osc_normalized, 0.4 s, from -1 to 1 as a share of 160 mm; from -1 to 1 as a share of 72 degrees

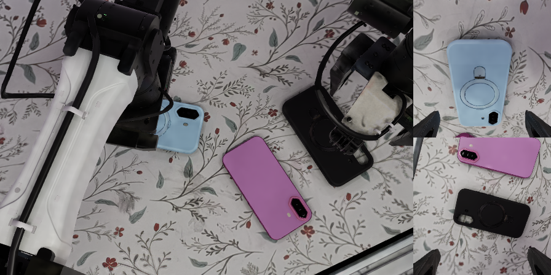R 219 -197 110, -9 24 -97, 93 37 1, 94. L 362 62 58, 1 -2 -100, 81 -58 2, 95. Camera 126 83 746, 23 -11 -97, -42 -91 1

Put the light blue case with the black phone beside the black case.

[0.013, 0.003, 0.000, -0.001, -0.005, -0.007, -1.00, 0.003, 0.003, -0.004, 0.001, 0.001, 0.000, -1.00]
